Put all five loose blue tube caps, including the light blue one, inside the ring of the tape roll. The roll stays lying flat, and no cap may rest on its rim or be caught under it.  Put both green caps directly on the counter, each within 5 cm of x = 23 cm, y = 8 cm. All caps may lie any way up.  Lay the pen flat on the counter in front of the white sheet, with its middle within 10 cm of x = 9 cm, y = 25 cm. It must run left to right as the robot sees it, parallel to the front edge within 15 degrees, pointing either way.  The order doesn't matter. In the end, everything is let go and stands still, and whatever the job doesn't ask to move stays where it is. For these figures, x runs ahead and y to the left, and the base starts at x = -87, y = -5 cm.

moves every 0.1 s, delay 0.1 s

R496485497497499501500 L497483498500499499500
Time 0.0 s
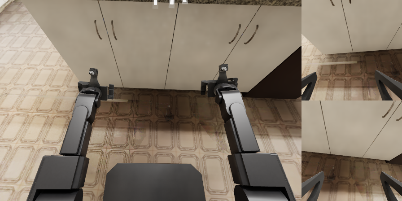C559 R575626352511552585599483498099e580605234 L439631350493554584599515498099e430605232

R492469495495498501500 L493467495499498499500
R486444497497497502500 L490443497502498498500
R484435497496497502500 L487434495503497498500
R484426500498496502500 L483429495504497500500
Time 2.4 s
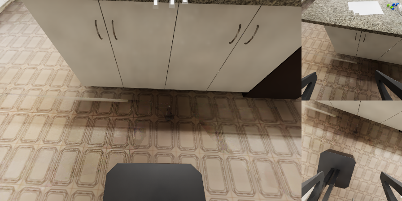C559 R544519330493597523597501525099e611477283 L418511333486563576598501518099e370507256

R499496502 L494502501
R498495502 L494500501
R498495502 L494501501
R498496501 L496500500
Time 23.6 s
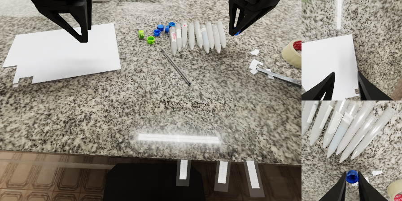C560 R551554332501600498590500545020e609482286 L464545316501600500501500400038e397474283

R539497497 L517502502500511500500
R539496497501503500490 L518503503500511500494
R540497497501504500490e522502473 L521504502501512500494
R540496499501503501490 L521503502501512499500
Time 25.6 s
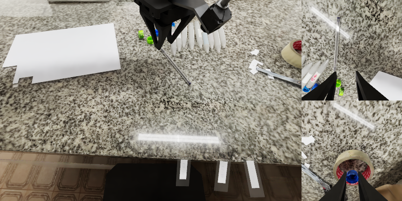C560 R594555328501600499591500541020e631492260 L504552317499600500418500443032e437480307

L515507500500507499500
L510505500499505498500
L508506501500504498500
L508507500499504498500
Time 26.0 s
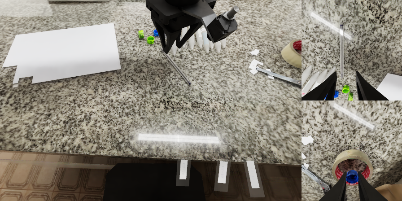C560 R595555328501600499592500540020e631492260 L508554317499600501413500450032e441483309

L508506499499504499500
L509506500500503499500
L507504500500503499500
L505503499
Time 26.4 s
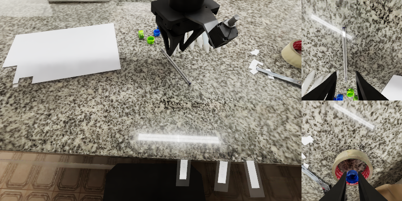C560 R595555328501600499592500540020e631492260 L510556317499600500411499455032e443486311

L503501500
L502501500
L502501500
L502501500
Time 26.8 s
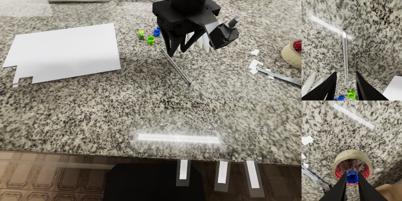C560 R595555328501600499592500540020e631492260 L510556317500600501411500455032e444487311

hold
hold
hold
hold
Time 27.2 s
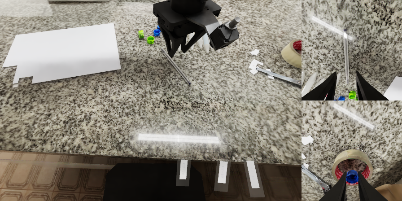C560 R595555328501600499592500540020e631492260 L511556317500600500411500455032e444488312

L499505501
L498510503
L498514502
L498514502
L499511502
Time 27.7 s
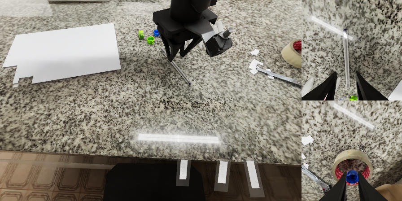C560 R595555328501600499592500540020e631492260 L511561317500600500410500456032e443492313

L499508501
R501504500 L499506502
R501507500 L499505501
R501512499 L499504501
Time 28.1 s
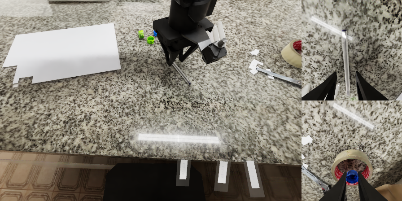C560 R595556328501600499592500540020e631492260 L511564317500600500410500456032e443495314

R501514499 L498504501
R501513498 L499504501
R501512497 L498505501
R500511497 L498503501e499496499
